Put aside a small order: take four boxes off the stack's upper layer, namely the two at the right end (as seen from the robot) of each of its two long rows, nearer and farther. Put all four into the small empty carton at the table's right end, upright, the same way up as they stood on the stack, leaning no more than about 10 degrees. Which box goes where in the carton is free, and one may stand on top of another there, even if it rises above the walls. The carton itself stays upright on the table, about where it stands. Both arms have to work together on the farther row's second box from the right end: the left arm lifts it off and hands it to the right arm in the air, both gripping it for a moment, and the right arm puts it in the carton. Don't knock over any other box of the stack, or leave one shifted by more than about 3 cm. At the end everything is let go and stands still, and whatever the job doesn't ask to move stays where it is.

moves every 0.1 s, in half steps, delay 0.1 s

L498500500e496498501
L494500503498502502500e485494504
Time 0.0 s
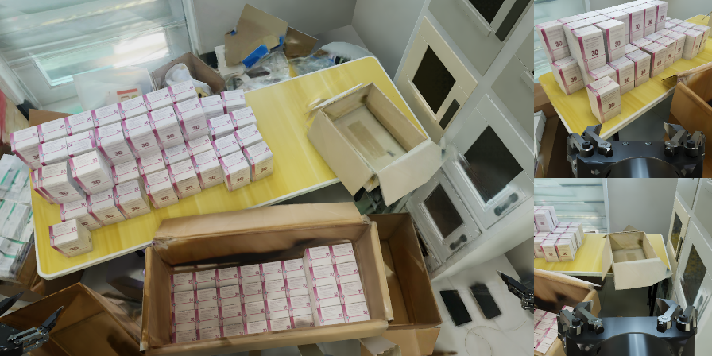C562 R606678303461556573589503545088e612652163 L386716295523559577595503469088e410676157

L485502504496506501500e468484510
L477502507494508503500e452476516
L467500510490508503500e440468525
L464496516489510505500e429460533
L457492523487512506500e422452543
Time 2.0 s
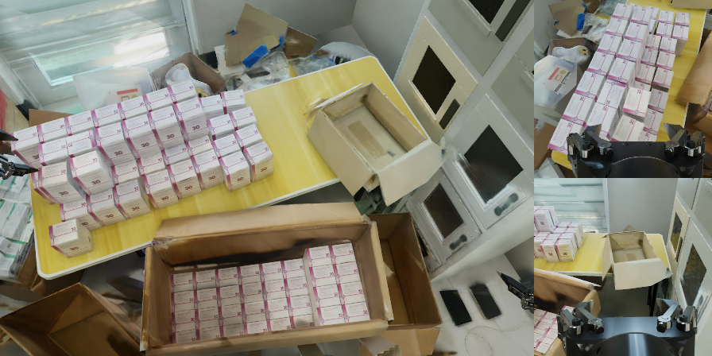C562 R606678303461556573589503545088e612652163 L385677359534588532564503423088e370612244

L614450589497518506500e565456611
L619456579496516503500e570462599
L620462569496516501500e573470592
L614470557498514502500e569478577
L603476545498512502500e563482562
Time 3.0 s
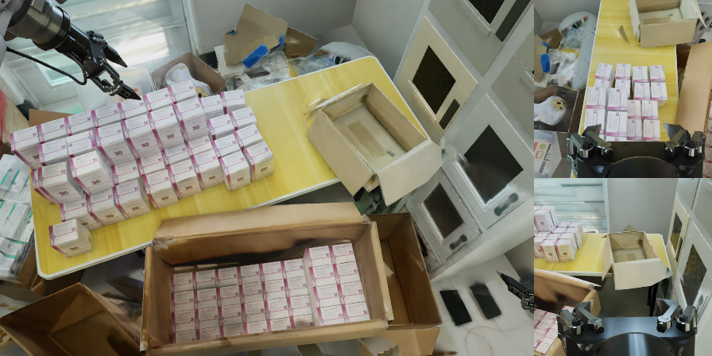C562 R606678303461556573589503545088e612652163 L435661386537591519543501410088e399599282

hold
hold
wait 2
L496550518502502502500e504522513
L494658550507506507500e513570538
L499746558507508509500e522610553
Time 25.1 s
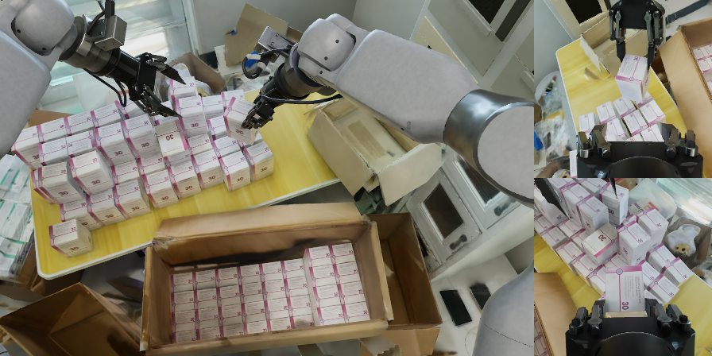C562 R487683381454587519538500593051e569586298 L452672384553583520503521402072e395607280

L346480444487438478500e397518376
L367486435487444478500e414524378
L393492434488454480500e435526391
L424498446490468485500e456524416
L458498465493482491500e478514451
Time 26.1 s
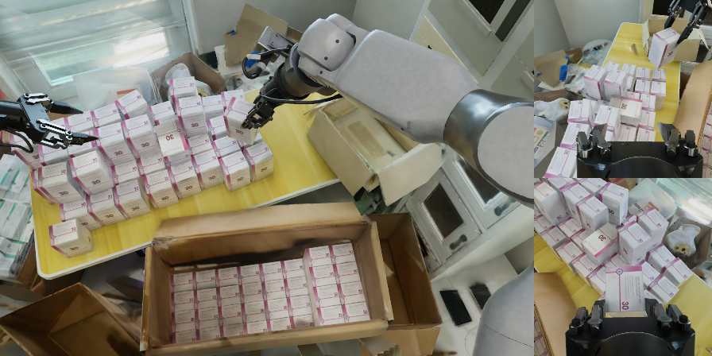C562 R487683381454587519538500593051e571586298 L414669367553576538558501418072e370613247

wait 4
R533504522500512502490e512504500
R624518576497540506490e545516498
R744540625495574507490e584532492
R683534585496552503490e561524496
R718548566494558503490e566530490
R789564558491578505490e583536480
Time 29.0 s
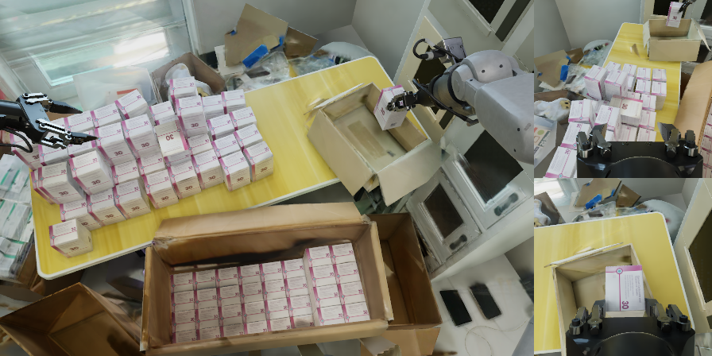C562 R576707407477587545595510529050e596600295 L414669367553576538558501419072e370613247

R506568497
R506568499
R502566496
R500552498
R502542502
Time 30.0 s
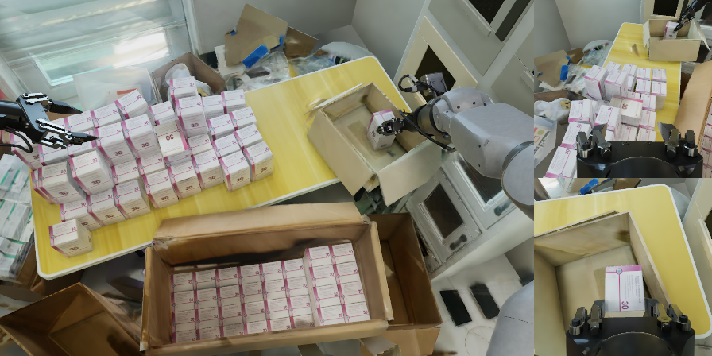C562 R576729407478587544595510529056e590611301 L414669367553576538558501419072e370613247

R502504496
R502502496
R502502496
R502502496
R500466496
R500432498
R501410506500500500524
R502414500500500500524
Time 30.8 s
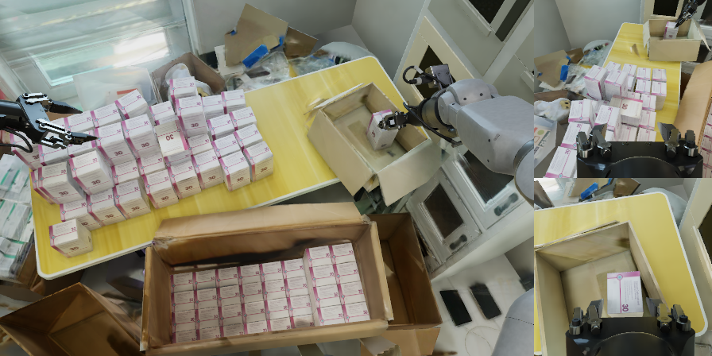C562 R576721407477587544595510528064e591606299 L414669367553576538558501419072e370613247

R502450500500500498516
R502486498e490486499
R500506496
hold
hold
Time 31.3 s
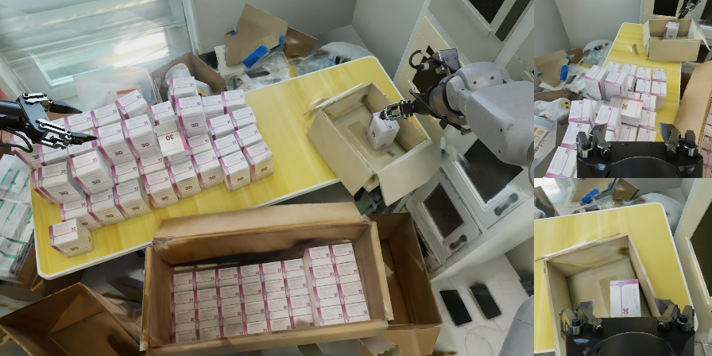C562 R576713407478587544596510528083e591600297 L414669367553576538558501419072e370613247

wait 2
R494500501e500500500
R475506505502496498500e496502503
R447514507506494497500e489506509
R417524506507492495500e480508512
R389528504507490493500e474510515
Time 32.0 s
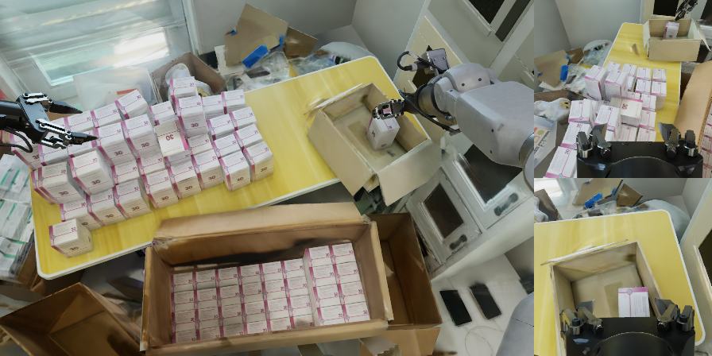C562 R569713409479586547595507530083e589600299 L414669367553576538558501419072e370613247

R365524503511488491500e469514518
R341522496515488494500e465514520
R324516486515488496500e463518520
R312508474516488498500e459520521
R303494463518490500500e457520521
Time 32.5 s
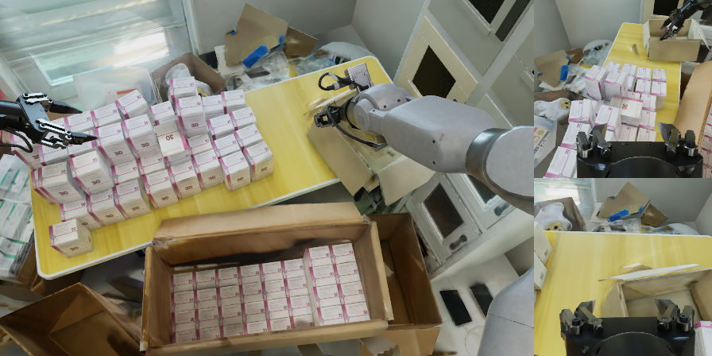C562 R532717410481580557592495538083e581604303 L414669367553576538558501419072e370613247

R301486447518490502500e455524519
R301472433518492504500e455524519
R312462420515496508500e456526517
R324452411515496510500e456526515
R343446404513498512500e458526513
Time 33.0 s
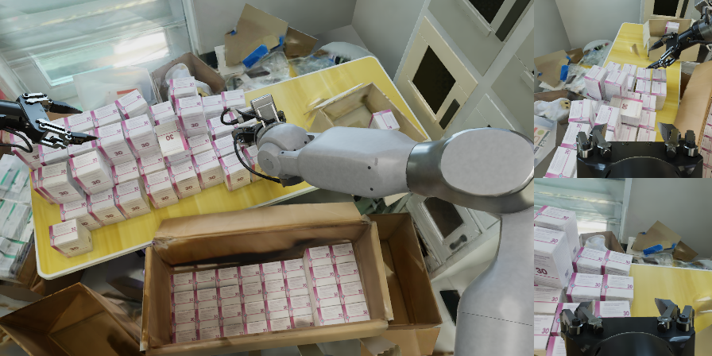C562 R484708397476568569591490541083e569610308 L414669367553576538558501419072e370613247

R363444400510500513500e460524511
R383442403508502513500e463522509
R405448407506502513500e465520508
R426452418504502513500e473518505
R448462431501502508500e479516503
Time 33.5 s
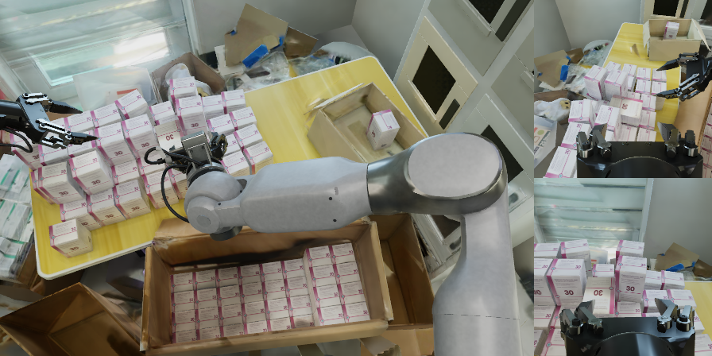C562 R455693374471558576593497537083e559615310 L414669367553576538558501419072e370613247

R464472447501502506500e484512502
R478484469e490506501
R492498485e498504500
hold
hold
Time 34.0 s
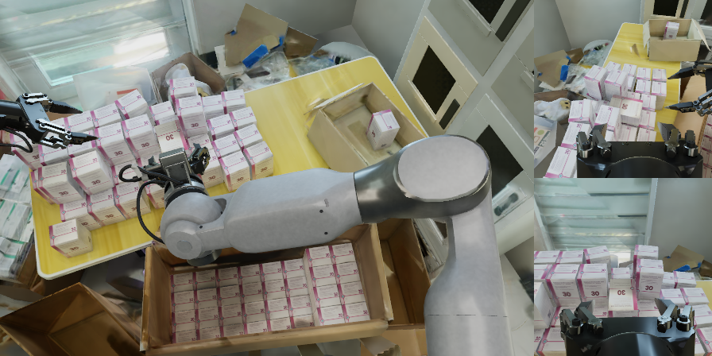C562 R448688365470556577593500536083e556618311 L414669367553576538558501419072e370613247

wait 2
R494524517500498500500
R488548535
R493556539498500500500
R491556537e494558503
R491558539e492564503
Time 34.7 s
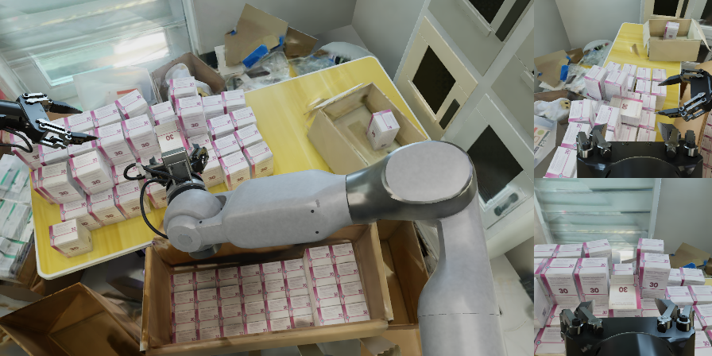C562 R446696371468556577593501538083e554623311 L414669367553576538558501419072e370613247

R489568537
R495538526
R497534526
R488540531
R492548531
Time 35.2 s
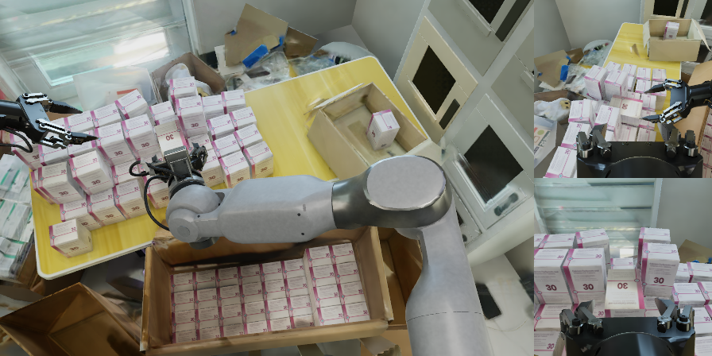C562 R443708378468556576593501538083e551633311 L414669367553576538558501419072e370613247

R494540530
R495528524
R496524518
R496516514e494518497
R497514508
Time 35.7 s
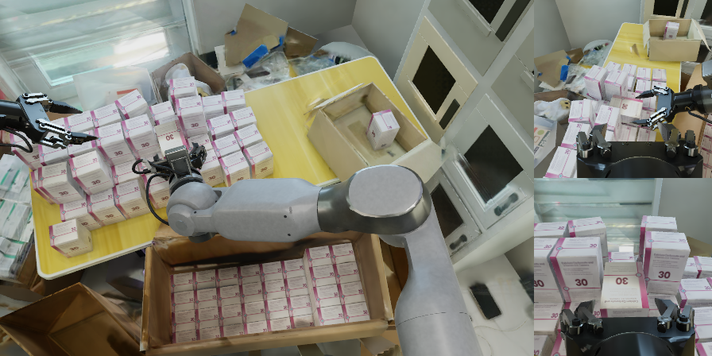C562 R441716384469556577593501537083e546639310 L414669367553576538558501419072e370613247

R498506504500500500465
R500502502500500500465
R498498502500498500476
R500500502500498500489
R500500502500500500489
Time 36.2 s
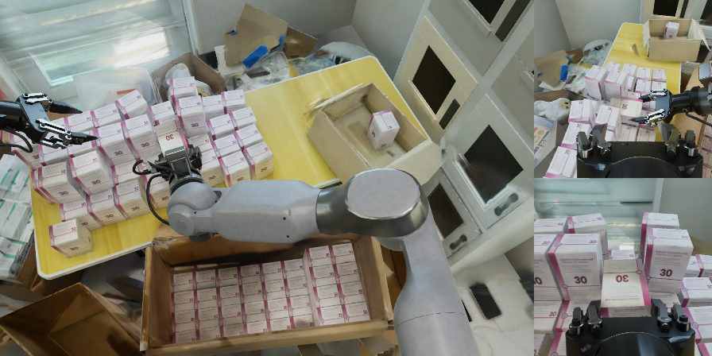C562 R441717384468556576593501538061e546641310 L414669367553576538558501419072e370613247

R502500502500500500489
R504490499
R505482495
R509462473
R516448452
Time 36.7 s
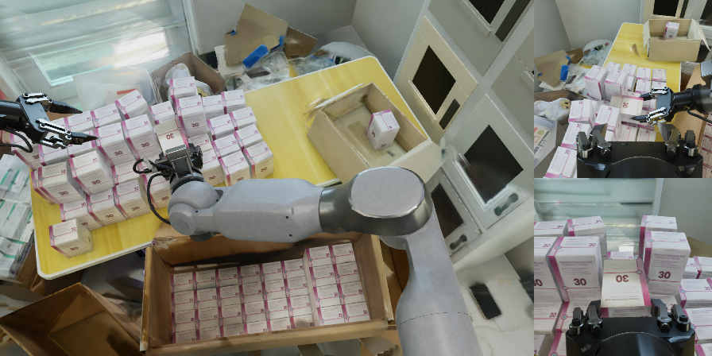C562 R442715383469556576593500538061e548639310 L414669367553576538558501419072e370613247

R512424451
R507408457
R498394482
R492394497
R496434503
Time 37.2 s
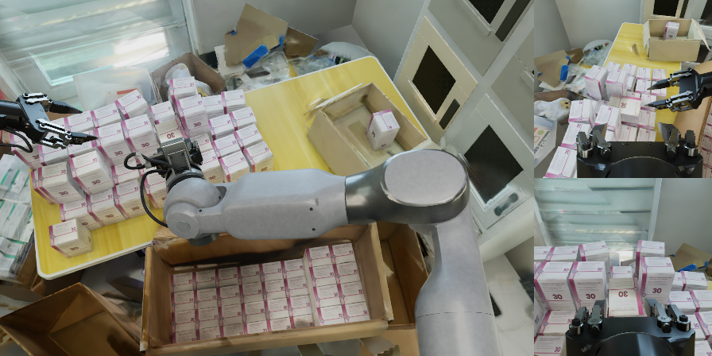C562 R445694375468557576592500538050e555628311 L414669367553576538558501419072e370613247

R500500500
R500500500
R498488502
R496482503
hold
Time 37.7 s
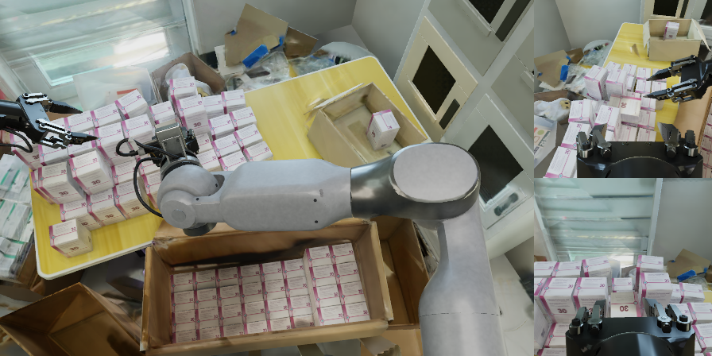C562 R444687376468556576592501538049e556624311 L414669367553576538558501419072e370613247

hold
hold
R502534502500498500533
R501562508500498500533
R503566508500498500523
R501560508500498500506
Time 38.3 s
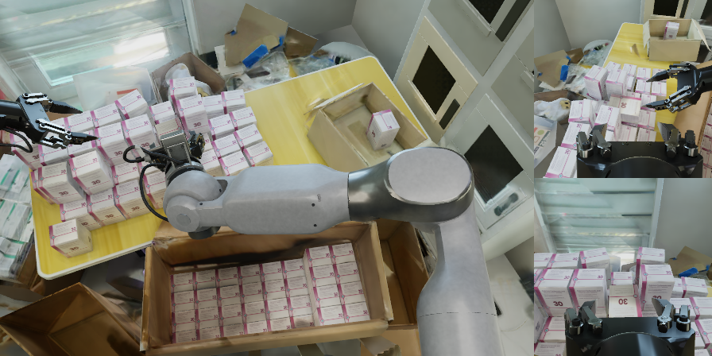C562 R444695377467556576592501539078e555628311 L414669367553576538558501419072e370613247

R501566510
R501562508e492542499
R494550517e486538498
R489542525
R493526521
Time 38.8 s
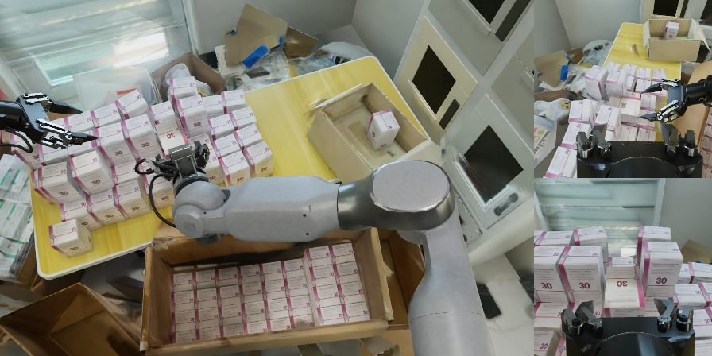C562 R444709380466556576592501540081e553637311 L414669367553576538558501419072e370613247

R496522518
R492520515
R494522513
R497512510
R495508507
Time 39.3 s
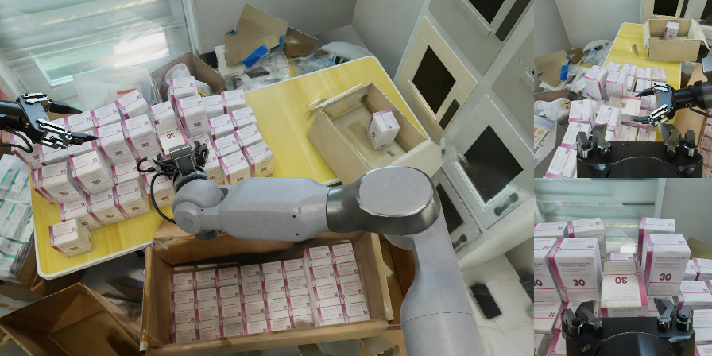C562 R443715384467556576592501540081e550640310 L414669367553576538558501419072e370613247

R495508507
R497510508
R497508508
R495506505
R496506503
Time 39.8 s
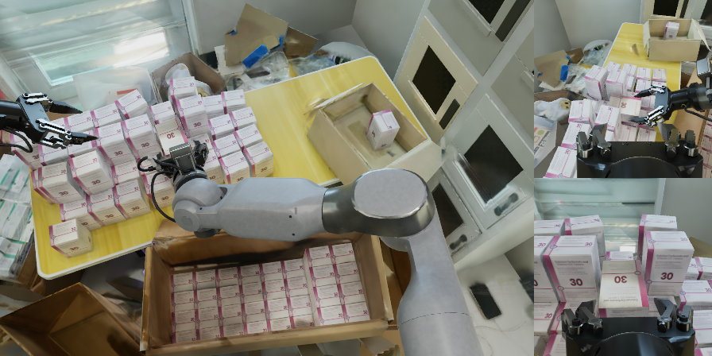C562 R442717386467556576592501540081e548642310 L414669367553576538558501419072e370613247

R495508505e490494501
R495508505e490494501
R497500506502500500464
R498498502502500500464
R498498500500500500475
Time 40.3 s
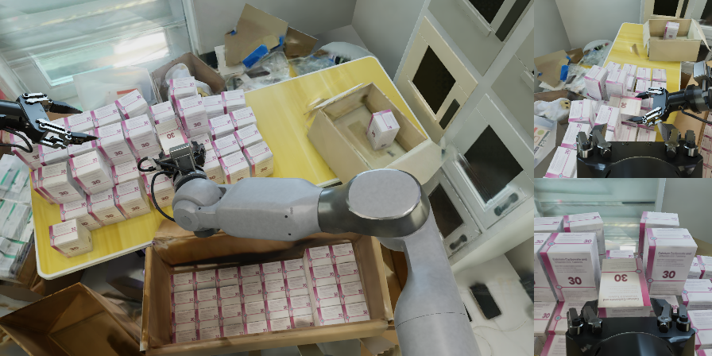C562 R441719386467556576592501540066e547641310 L414669367553576538558501419072e370613247

R498498500500500500486
R498498500500500500486
R498498500500500500486
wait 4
R500496502
R500492502
R502482500
R502476498
R503462490
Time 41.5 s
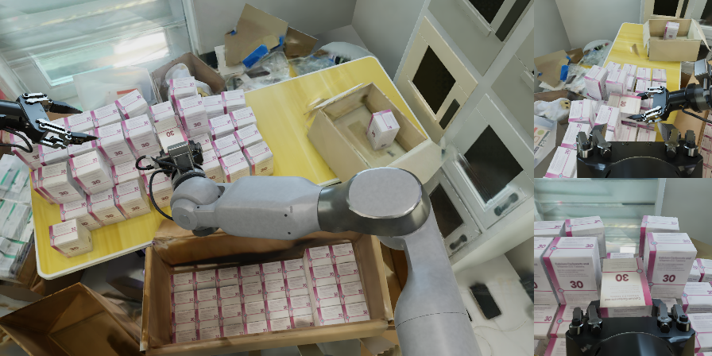C562 R441716386467556576592500540061e547640310 L414669367553576538558501419072e370613247

R506452483
R510430471
R513414461
R508400465
R504394470
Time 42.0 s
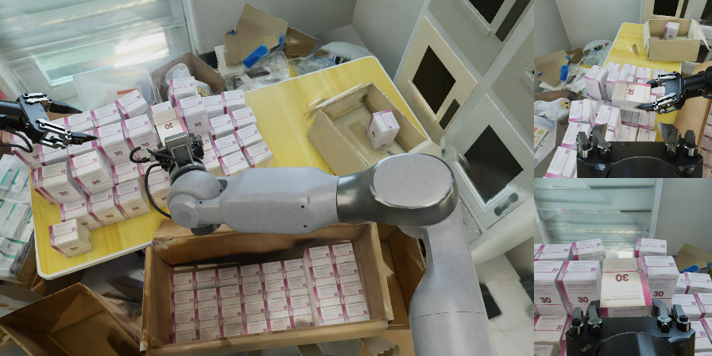C562 R444700381468556576592500539061e553631311 L414669367553576538558501419072e370613247

R502436484
R499480494e510502499
R502506496e506514501
R502502498
hold
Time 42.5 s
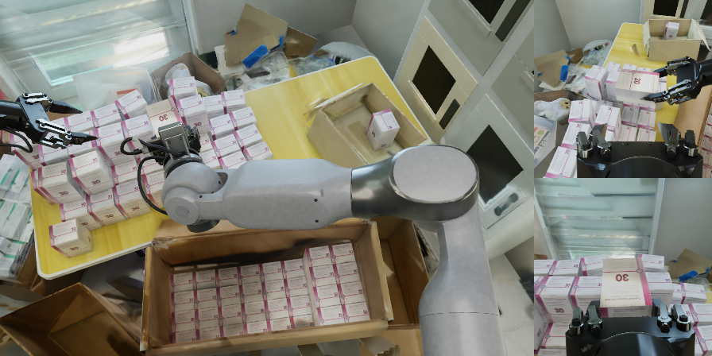C562 R444689378467556576592501540061e556626311 L414669367553576538558501419072e370613247

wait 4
R503502504e502502500
R510502515506500497490e502500500
R518500531513502494490e500498500
R530498546517502490490e500496500
R539494561524502487490e500492500
R546490570528502485490e500492500
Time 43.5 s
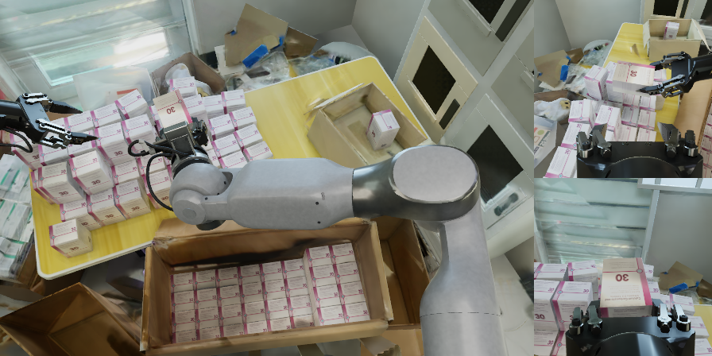C562 R449689385470549582592491539061e557626311 L414669367553576538558501419072e370613247

R555486579533502482490e500490500
R558478584537500476490e500488500
R562472584540498473490e500488500
R560464582542494469490e500488500
R559458578545490465490e500486498
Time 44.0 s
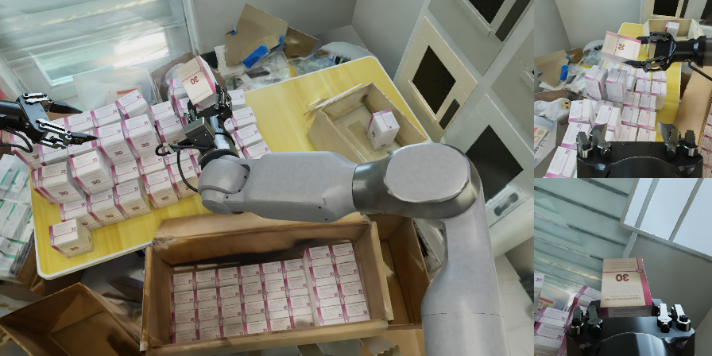C562 R463684405476525594586460533061e557623311 L414669367553576538558501419072e370613247

R557454574547488464490e500486498
R554454567547486460490e500486498
R545456556548482454490e498486498
R539460545547480449490e498486498
R532468534545476445490e500484498
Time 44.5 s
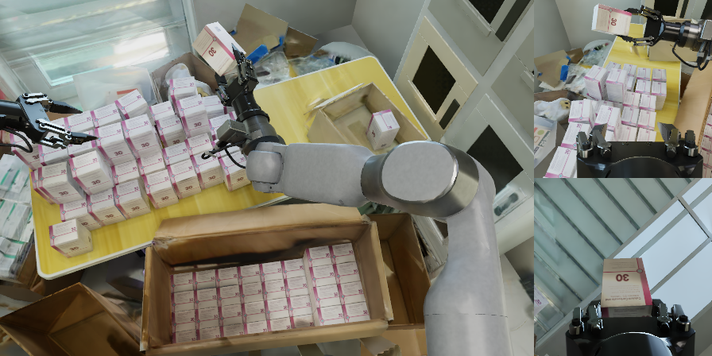C562 R474675420464494593558421518061e557620311 L414669367553576538558501419072e370613247

R527480526541472443490e500484498
R530494520538472438490e500484498
R535510512536472436490e500484498
R541524507533472434490e500484498
R550538506527472429490e500484498
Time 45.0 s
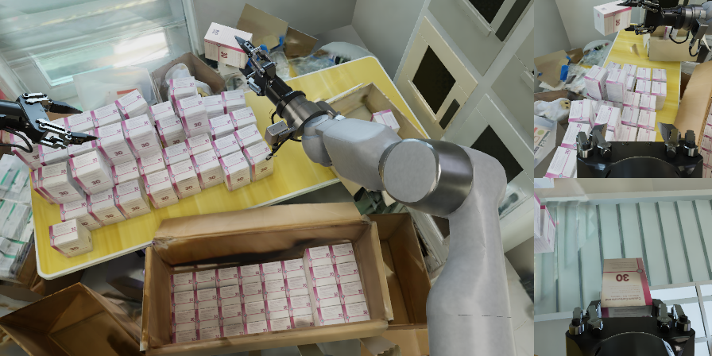C562 R482676423434493575504400494061e557616310 L414669367553576538558501419072e370613247

R562546506523472428490e500482498
R580552508521474428490e500484498
R594558508517476428490e500486498
R608554509513480429490e500484496
R621546513511482431490e500484496
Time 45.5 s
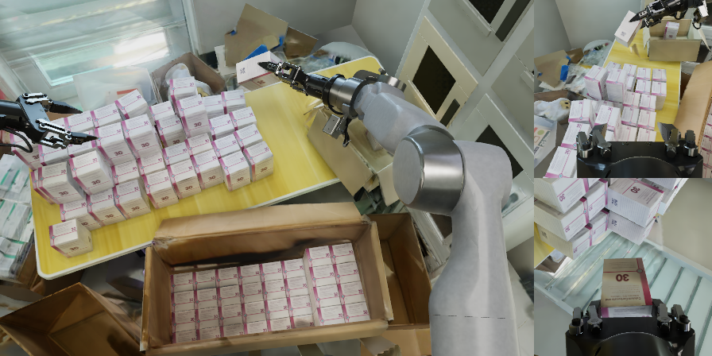C562 R501692423424531557446421471061e557613310 L414669367553576538558501419072e370613247

R631538514508484433490e500486498
R637528515508488435490e500486498
R635516517508490438490e500486496
R631506514505492444490e500490498
R623494515504494450490e500492498
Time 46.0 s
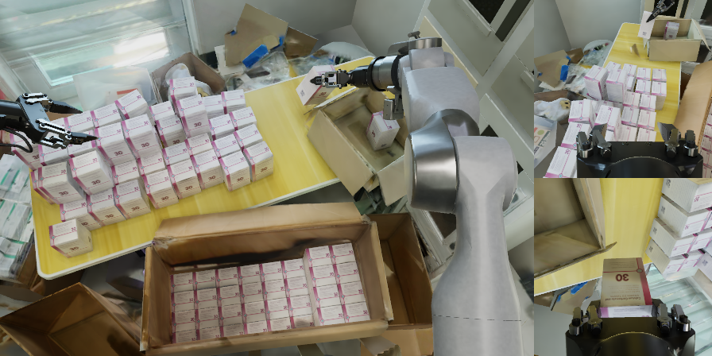C562 R536702425448569550416466458061e557609309 L414669367553576538558501419072e370613247

R611486514503494456490e500494498
R593482514502496464490e500496498
R575482511501498472490e500496500
R555482511503498478490e500496500
R531486508502498486490e500496500
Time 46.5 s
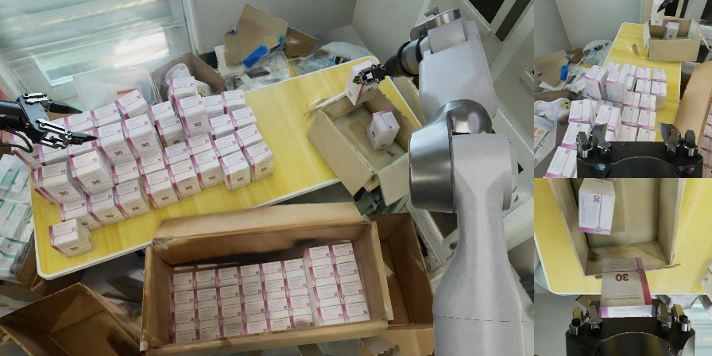C562 R561700426472582549411497455061e557608309 L414669367553576538558501419072e370613247

R509490505e500498500
R501492504
R501494504
R500494504
R500494504
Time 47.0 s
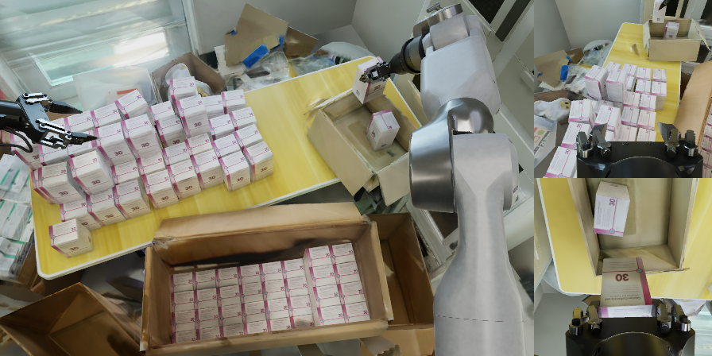C562 R564699427475583549411500454061e558608309 L414669367553576538558501419072e370613247

R500496502
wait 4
R498510500
R498522500
R500546500
R500560500
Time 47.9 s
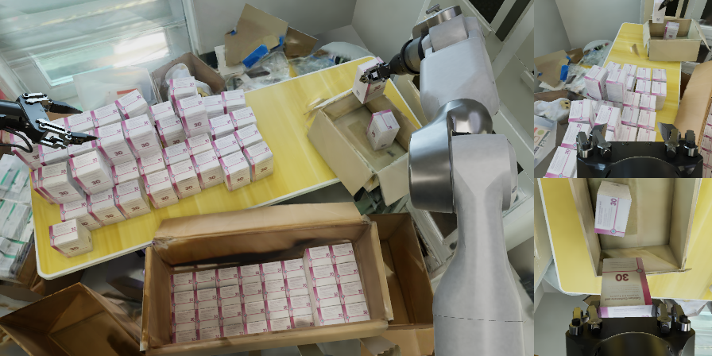C562 R564701427475583550411501454061e558609309 L414669367553576538558501419072e370613247

R500566498e522534505
R500564500e522534505
R496564501
R498572500
R498576500
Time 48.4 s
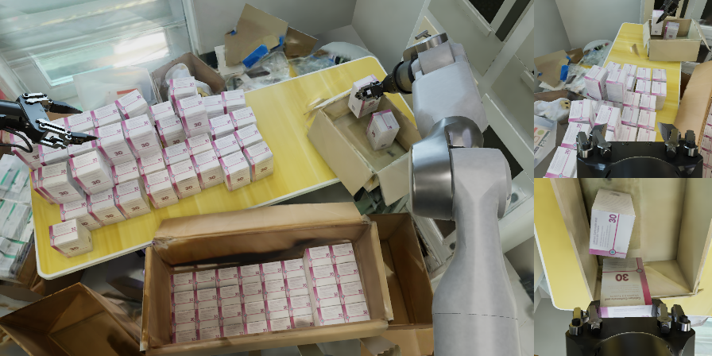C562 R564717427475583549411501454061e561619310 L414669367553576538558501419072e370613247

R500550500
R500540502
R499540506
R500540498e514530498
R500524498e514516498
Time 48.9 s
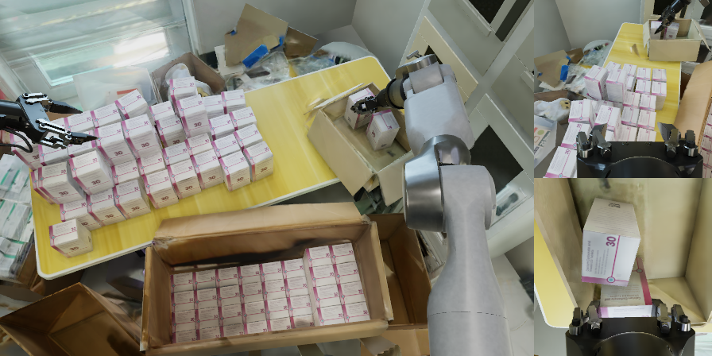C562 R564730427475583549411501454061e563630311 L414669367553576538558501419072e370613247

R500506502502502502514
R498506500500502502511
R500506496498500500508
R500504498
R502506496
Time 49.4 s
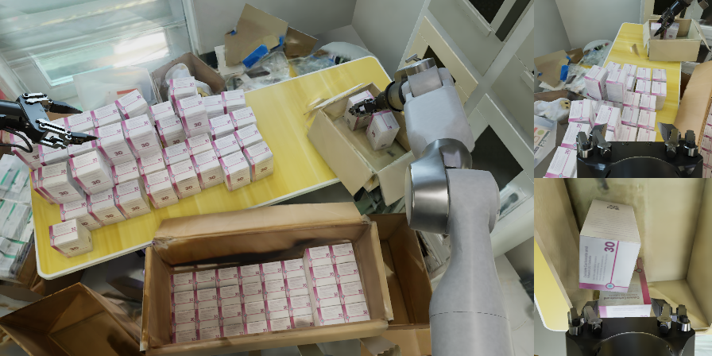C562 R563731428475583550411500454070e564632311 L414669367553576538558501419072e370613247

R502506496
R502506496
R500460498
R500414498
R497410506502500500514
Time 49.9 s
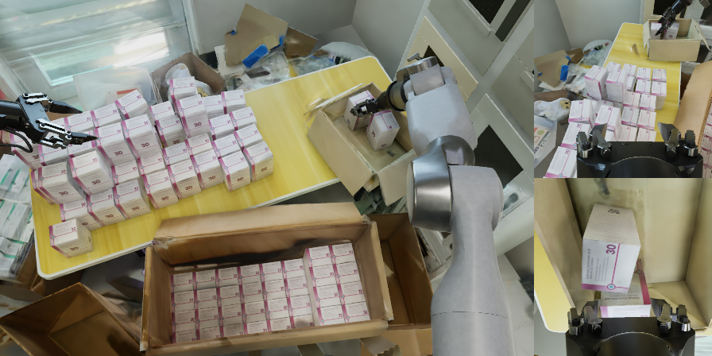C562 R564727427475583549411500455070e564629311 L414669367553576538558501419072e370613247

R494442501500500502514
R497484494498500502509
R498494498
hold
hold
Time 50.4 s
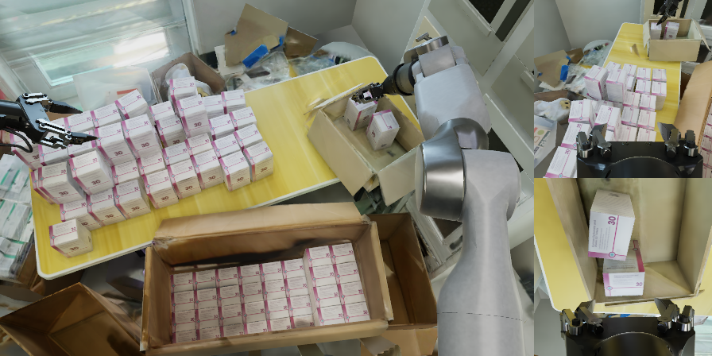C562 R564717427474583550411500455083e564619310 L414669367553576538558501419072e370613247

hold
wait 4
R492500501e498498500
R471500502501500508500e496500500
R441498503504500519500e496502501
R417498504504500529500e496504501
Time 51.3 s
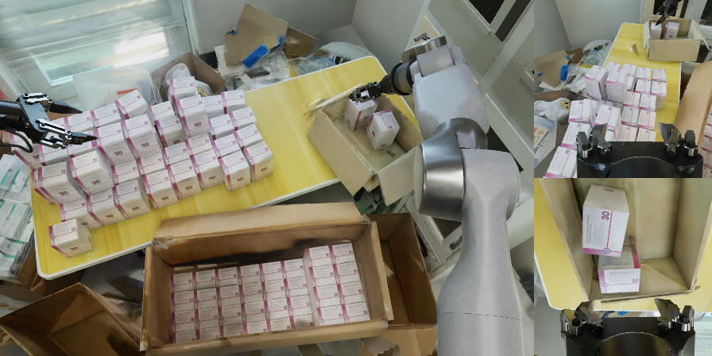C562 R560716428471581551411497455083e563619310 L414669367553576538558501419072e370613247

R395494503503502537500e496510501
R376484507505502543500e496510501
R360472507504504551500e496512501
R352456508505506557500e494514501
R352440510506510563500e492512501
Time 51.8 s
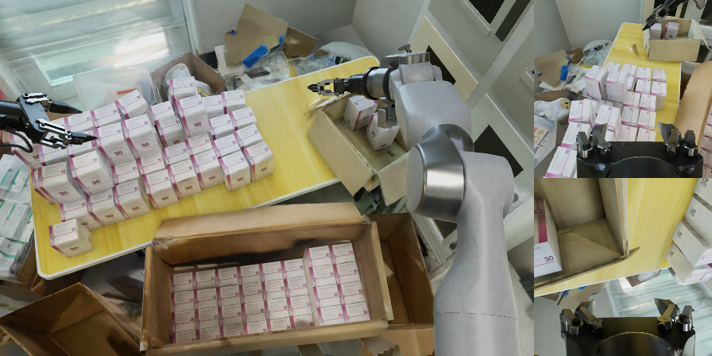C562 R530711430445562556417466456083e562621311 L414669367553576538558501419072e370613247

R356428510506512567500e492514501
R368416510503514571500e494518501
R383404514501518573500e492518501
R403396518499522574500e492518501
R425396519496526578500e490520501
